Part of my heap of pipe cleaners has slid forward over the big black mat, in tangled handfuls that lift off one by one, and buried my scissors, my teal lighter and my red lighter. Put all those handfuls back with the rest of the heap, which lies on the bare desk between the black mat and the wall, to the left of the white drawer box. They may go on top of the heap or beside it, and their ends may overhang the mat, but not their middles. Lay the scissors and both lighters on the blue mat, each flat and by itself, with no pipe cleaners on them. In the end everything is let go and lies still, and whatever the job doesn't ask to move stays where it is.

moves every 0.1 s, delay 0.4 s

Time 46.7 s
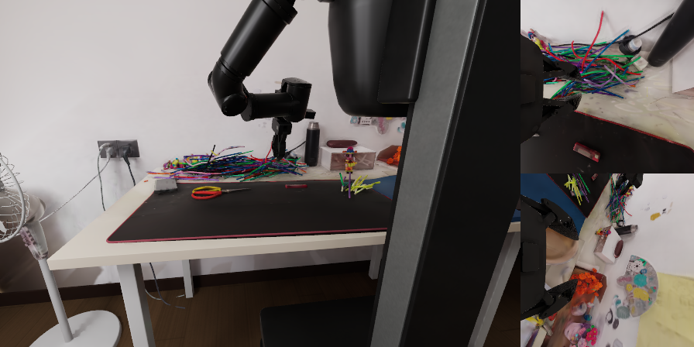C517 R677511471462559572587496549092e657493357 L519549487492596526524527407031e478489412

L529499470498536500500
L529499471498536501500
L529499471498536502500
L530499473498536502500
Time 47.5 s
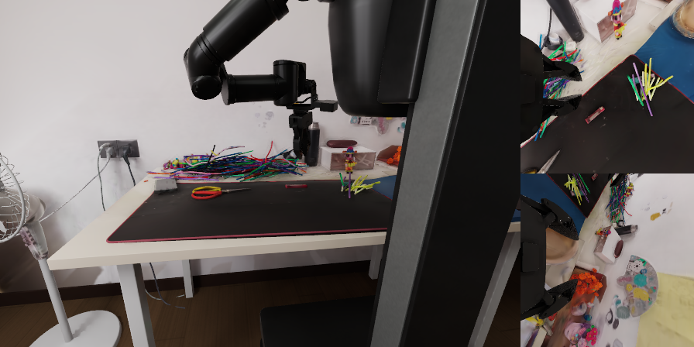C517 R677511471462559572587496549092e657493357 L545544463514598514429520433031e464478408

L531504473499536503515
L531504474500536503507
L530504474500536503500
L530504474500535503500
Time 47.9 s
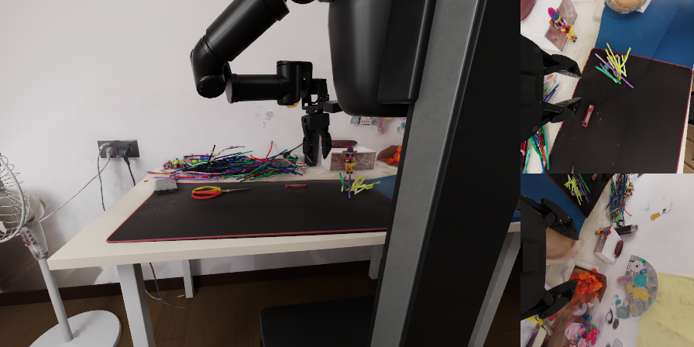C517 R677511471462559572587496549092e657493357 L557546451515599504404516478057e468478415

L523503481501526503500
L516502487501517502500
L506501495500508501500
hold
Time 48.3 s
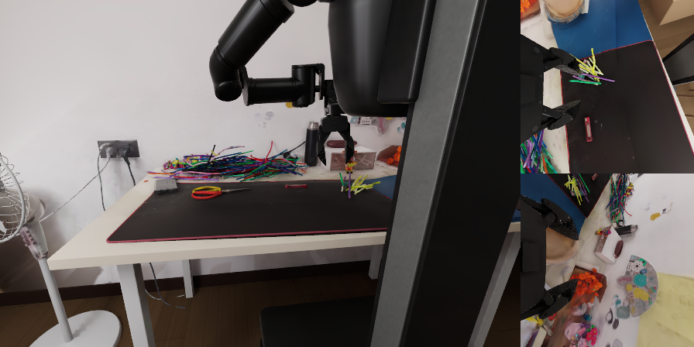C517 R677511471462559572587496549092e657493357 L568547441512599497403513522063e477479424

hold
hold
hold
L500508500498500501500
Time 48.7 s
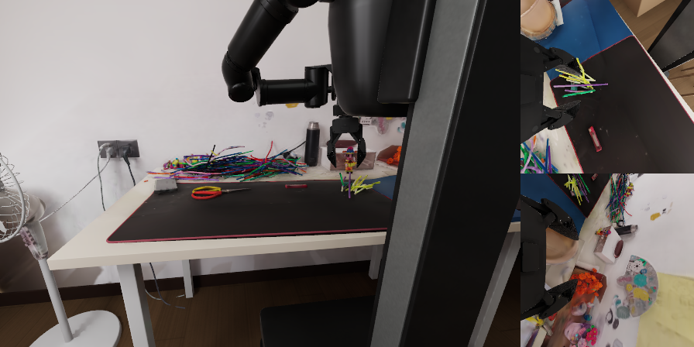C517 R677511471462559572587496549092e657493357 L574548436509599495410510542063e485480431

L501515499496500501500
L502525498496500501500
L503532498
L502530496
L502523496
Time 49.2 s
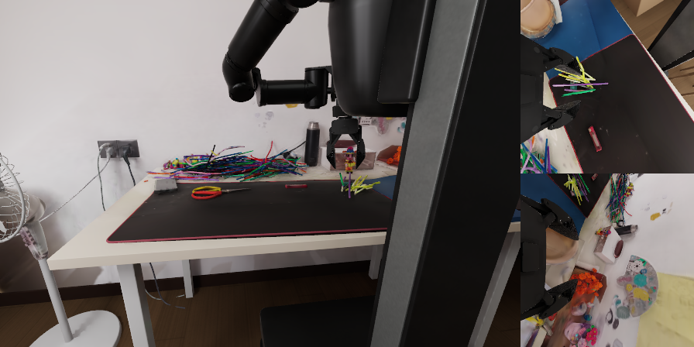C517 R677511471462559572587496549092e657493357 L573550436509599494410511542063e486480431

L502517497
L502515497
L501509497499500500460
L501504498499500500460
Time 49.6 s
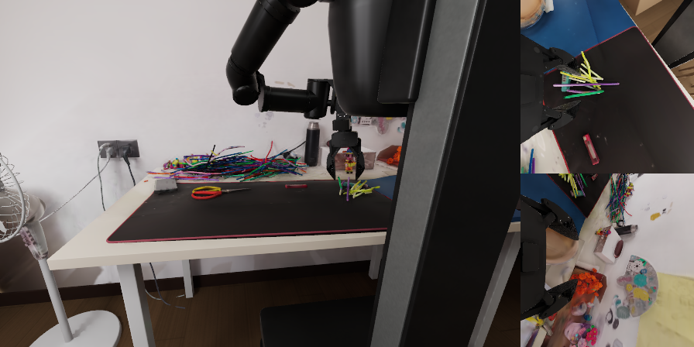C517 R677511471462559572587496549092e657493357 L574561436508599491410511542063e489482430

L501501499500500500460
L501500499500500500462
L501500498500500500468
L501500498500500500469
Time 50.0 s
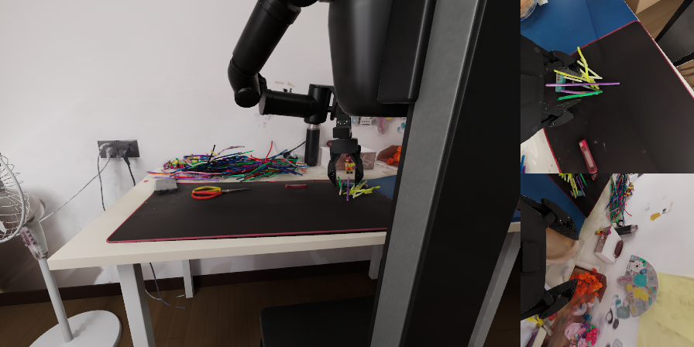C517 R677511471462559572587496549092e657493357 L575565436508599491410511542048e490484430

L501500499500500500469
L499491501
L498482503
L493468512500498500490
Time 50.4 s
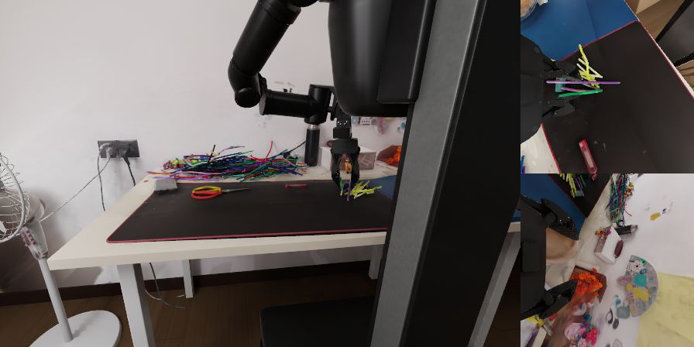C517 R677511471462559572587496549092e657493357 L575565435508599491410511542032e490484430

L489460520500495501490
L489466522501494501490
L491475518501495500490
L494488510
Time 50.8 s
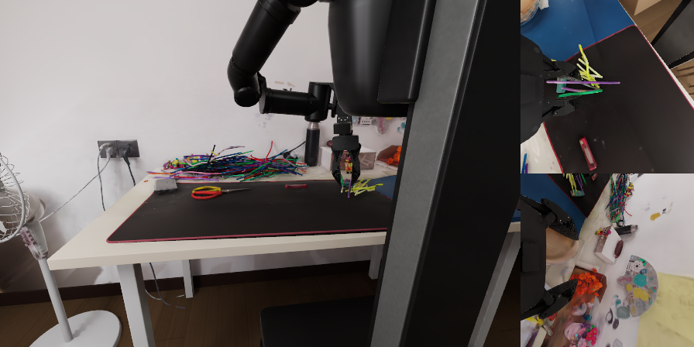C517 R677511471462559572587496549092e657493357 L574559435507599489410511541032e489482430

L498495506
L500499502
L500499502
L500499502
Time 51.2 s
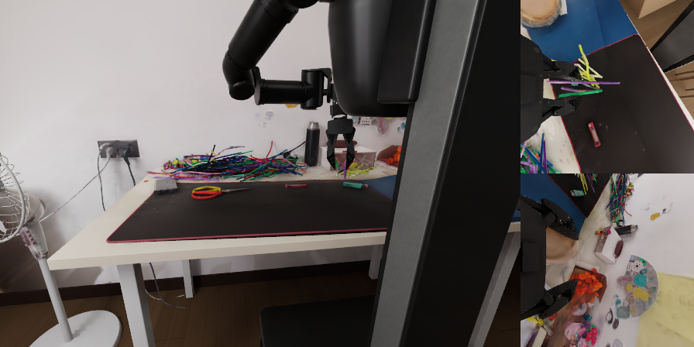C517 R677511471462559572587496549092e657493357 L571549441507599490407510536032e486478432

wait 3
L497500505500495500490
L495500508500490500490
L491500515501480499490
L488500521501472499490
L485500524501467498490
L485500525502466498490
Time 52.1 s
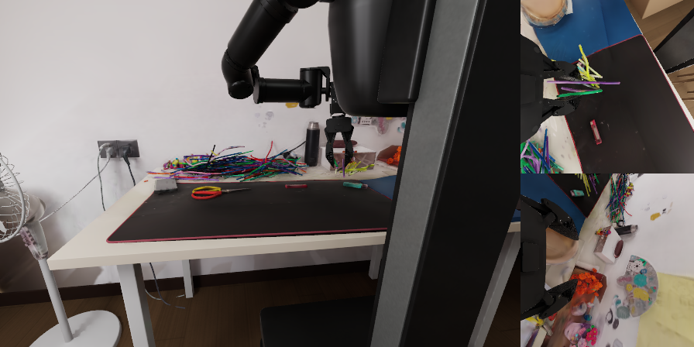C517 R677511471462559572587496549092e657493357 L569548444508599491405510529032e483478431

L485501525502466499490
L485501524502466499490
L485500524502466499490
L485500524502466499490
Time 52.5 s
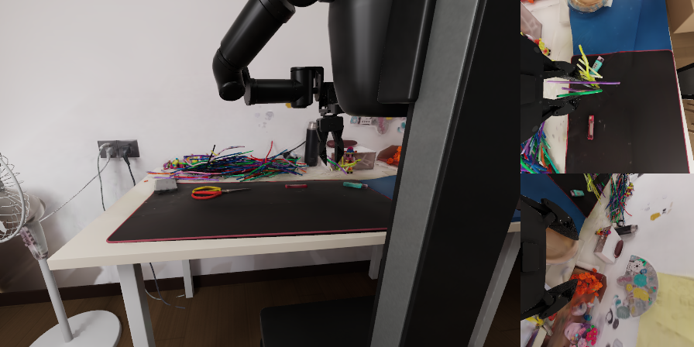C517 R677511471462559572587496549092e657493357 L565548453511599497401511491032e478479425

L486501525502466500490
L488501524502467500490e513510500
L488501524502467500490e517509505
L486501525502466501490
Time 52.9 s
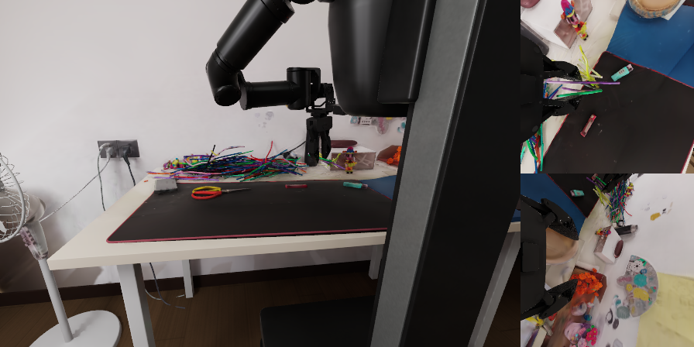C517 R677511471462559572587496549092e657493357 L558548465511599507418513444032e476483418

L487501525501466501490
L489503524501467501490
L491506521501470501490
L493508518501474501490e525498520
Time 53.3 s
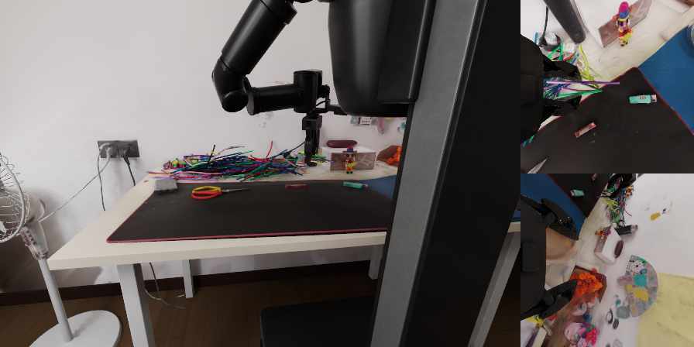C517 R677511471462559572587496549092e657493357 L552548476505599515454515412032e481487418

L495520511500486501490e515499510
L496527508501497502490
L498529500
L500526497
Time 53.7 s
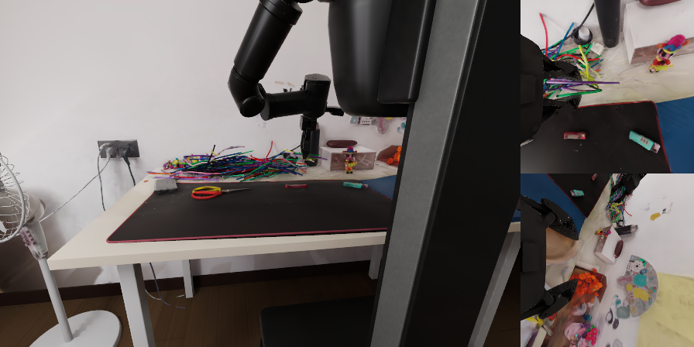C517 R677511471462559572587496549092e657493357 L547549485497599517498517401032e492491422

L501514498
L500506498
hold
hold
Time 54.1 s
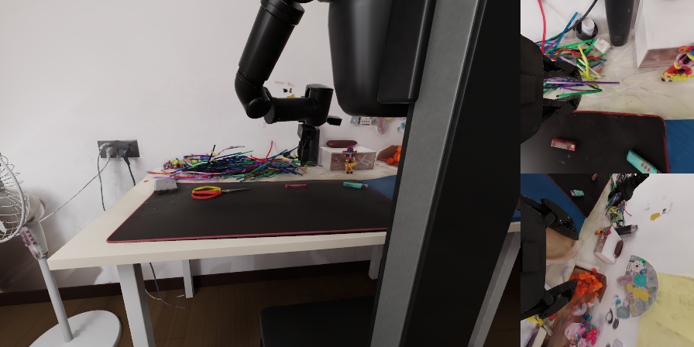C517 R677511471462559572587496549092e657493357 L545559489494598517505518402032e496492423

hold
L501501499500500500520
L500501499500500500520
L500500500500500500518
L500500500500500500508
hold
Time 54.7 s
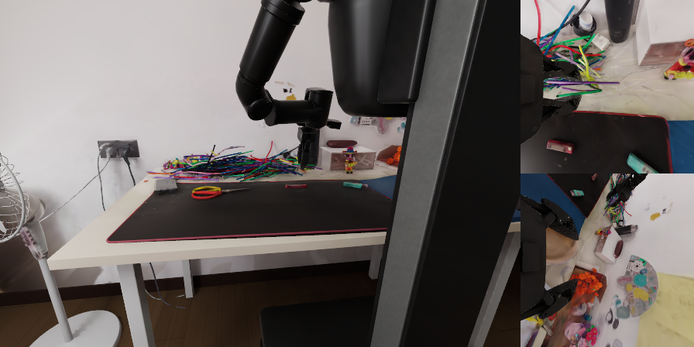C517 R677511471462559572587496549092e657493357 L545561488494598517505517402032e497493422

hold
hold
hold
L500491500
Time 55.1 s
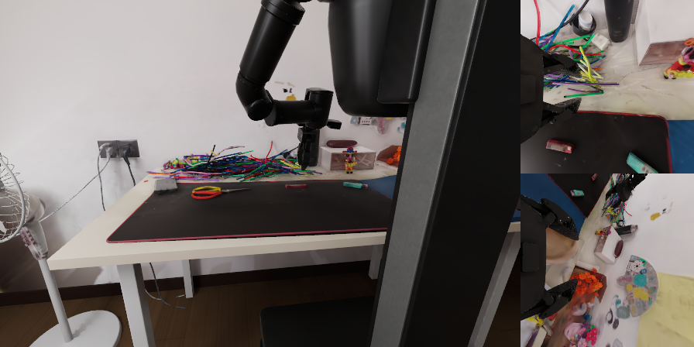C517 R677511471462559572587496549092e657493357 L546561488494598517505517402050e497493422

L500483500
L507468496500502496500
L514458489499504493500
L530470476498509485500
L542487464496513478500e480506476
L546499453493515476500e482512467
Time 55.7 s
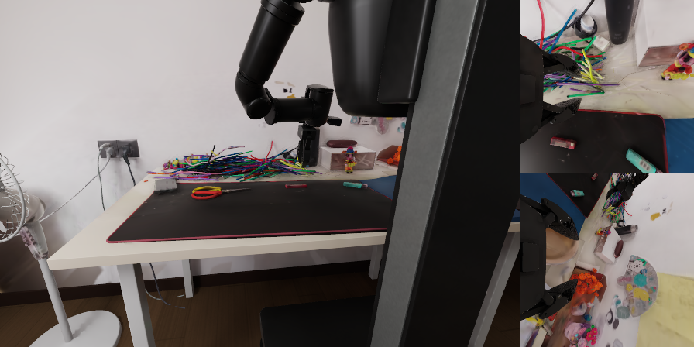C517 R677511471462559572587496549092e657493357 L546557487495599516505516401050e495492422

L545498455493515477500
L546502455492515477508
L545506455491515478508
L541508457490514480507
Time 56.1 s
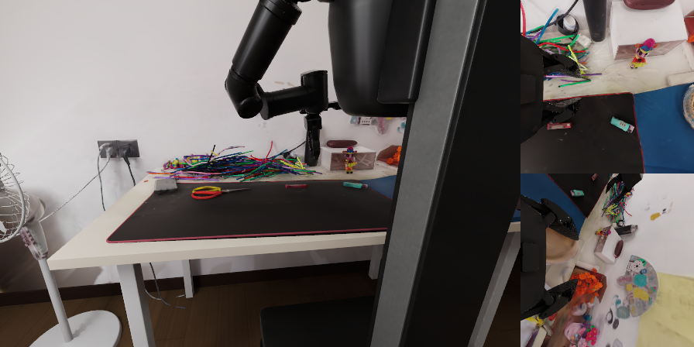C517 R677511471462559572587496549092e657493357 L559548476520598509494511401050e489492418

L539509459489514481500
L529507471491510486500
L518506482494506492500
L508503493498503496500
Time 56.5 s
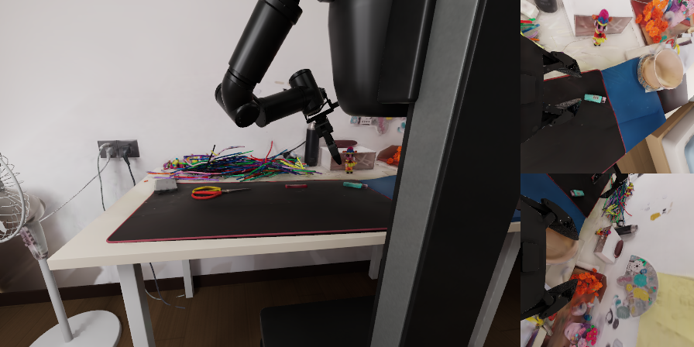C517 R677511471462559572587496549092e657493357 L581549454552584487470503405057e487497405

L503501497
hold
hold
hold
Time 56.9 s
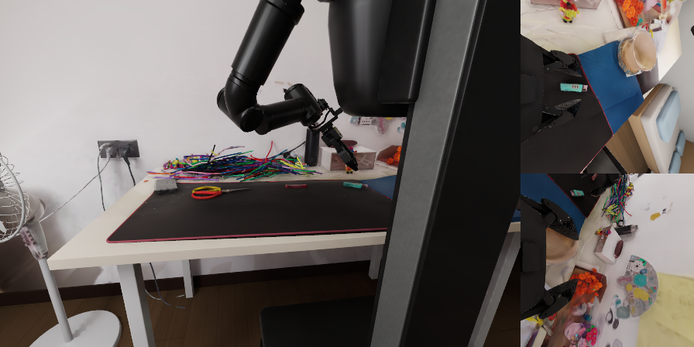C517 R677511471462559572587496549092e657493357 L589551446561575473460500408058e489499402

L500508500500501500500
L500516500500502500500
L499524500499503501500
L500527500499504501500
L500524501
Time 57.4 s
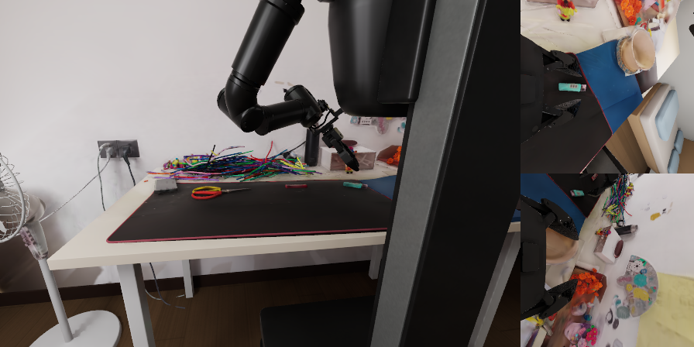C517 R677511471462559572587496549092e657493357 L589552446562574473460500408058e489500402

L500520501
L500516500
L500515500
L500509500500500500460
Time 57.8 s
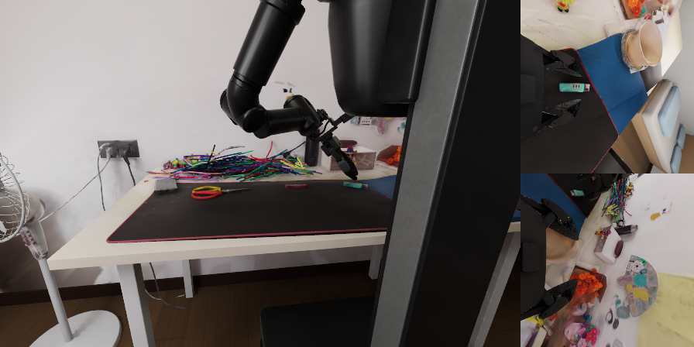C517 R677511471462559572587496549092e657493357 L589560446560574470456499410058e491500403

L500503499500500500460
L501500499500500500460
L501500499500501500468
L501500499500500500477
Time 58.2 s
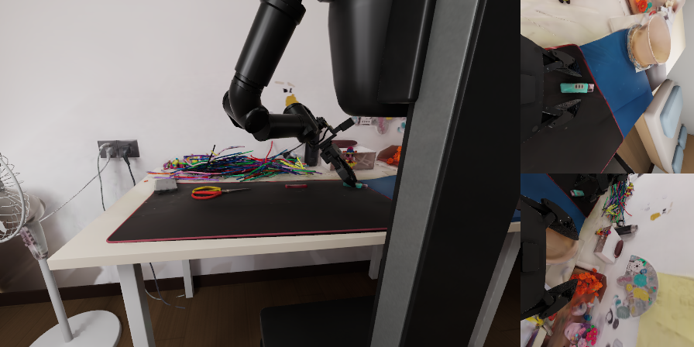C517 R677511471462559572587496549092e657493357 L589567446560574470456499410054e492500403

L501500499500500500477
L500500500500500500477
L500488500
L500476500
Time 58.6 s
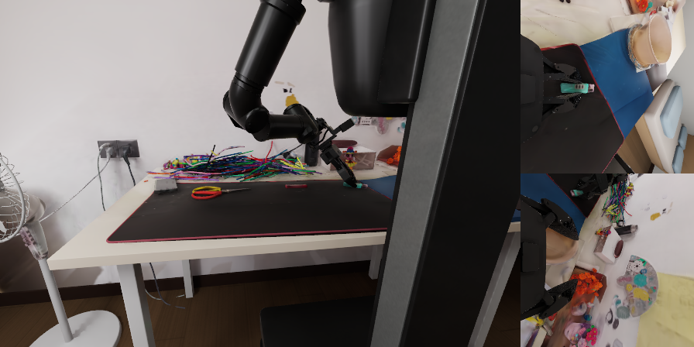C517 R677511471462559572587496549092e657493357 L589567446560574470456499410024e492500403

L501469501
L500468502
L500480503
L500492503e502501498
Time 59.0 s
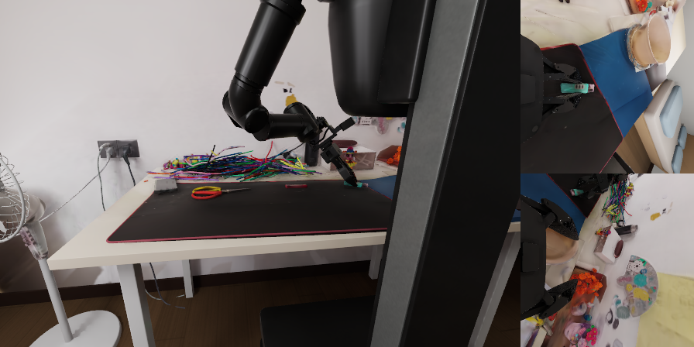C517 R677511471462559572587496549092e657493357 L589563445560574470456499410024e492500403

L499499502e503502497
hold
hold
hold
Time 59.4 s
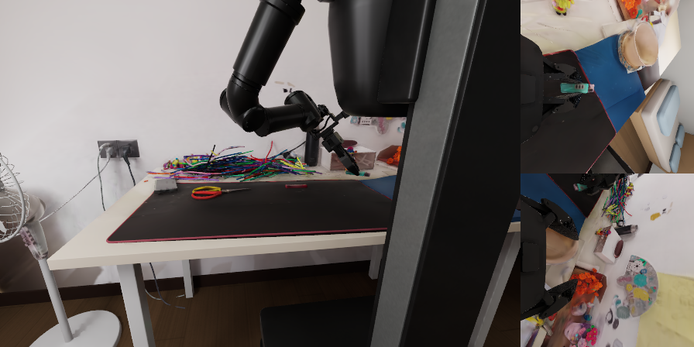C517 R677511471462559572587496549092e657493357 L589555446560574470456499410024e491500403

hold
L507500504500498500490
L514500506500496500490
L532501513500491499490
L546502518500487499490
L557501520500486498490
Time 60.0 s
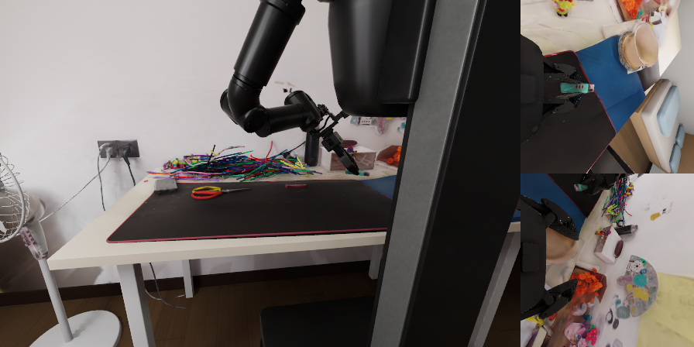C517 R677511471462559572587496549092e657493357 L589555446560574470456499410024e492500403

L560500521500485497490
L551506518499487495490
L543511513499489494490
L521520507499494497490
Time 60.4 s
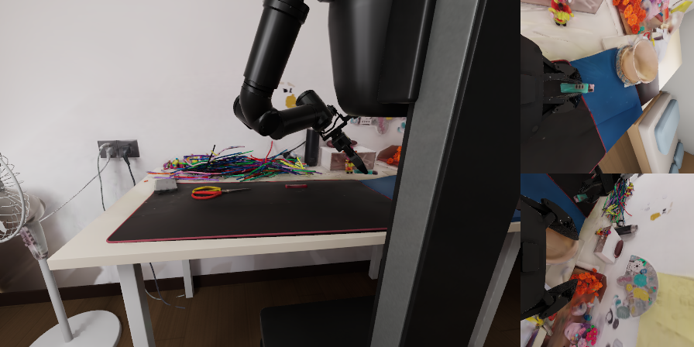C517 R677511471462559572587496549092e657493357 L603556453564574480470500405024e502503404

L508522501e499498507
L499521501e492496510
L497516502
L499508500
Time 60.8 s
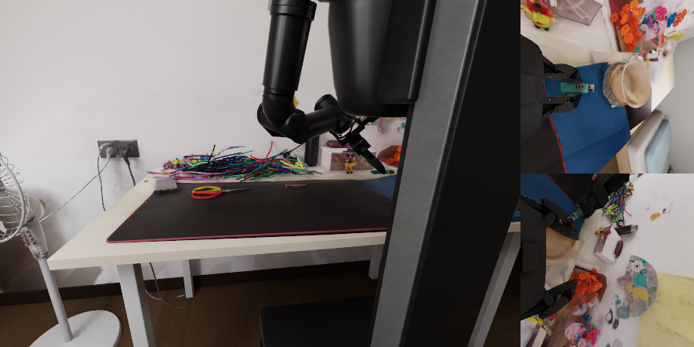C517 R677511471462559572587496549092e657493357 L623560459571569492487501401024e516505404

L500503500
hold
hold
L501499501500500499520
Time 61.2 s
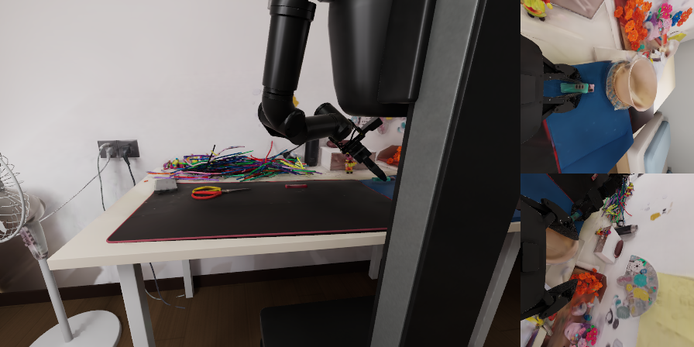C517 R677511471462559572587496549092e657493357 L622566460571570491487501401024e516504406

L501499501500500499520
L499500501500499500518
L499500501500499500508
hold
hold
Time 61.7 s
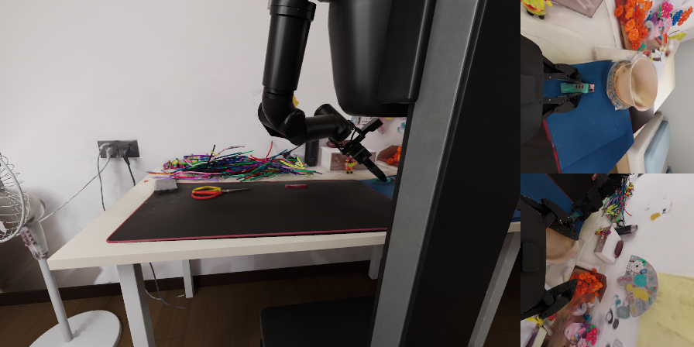C517 R677511471462559572587496549092e657493357 L622566459572569491487501401030e516504406

hold
hold
L500491500
L500482500
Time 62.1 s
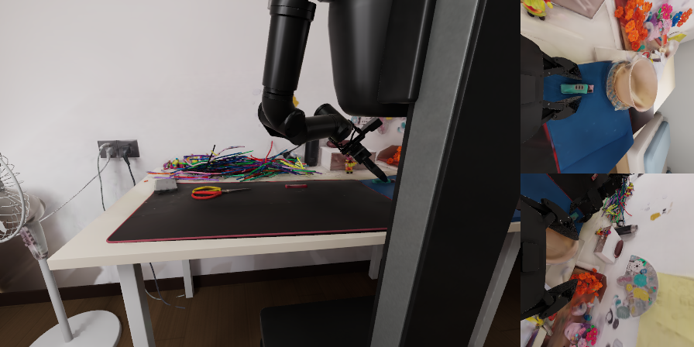C517 R677511471462559572587496549092e657493357 L622566460572569492488501401042e516504406

L490467498
L479457497e474496504
L459470496501498501508e459496495
L444487493502498502508
L434500489500498502510
L434500489499498501507
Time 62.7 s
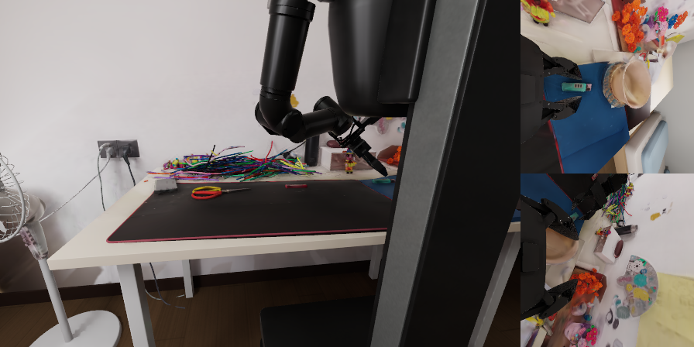C517 R677511471462559572587496549092e657493357 L618555459572569491489499401042e510504404

L434500490500497502500
L434500490500497502500
L434499489500497502500
L432500491500497502500
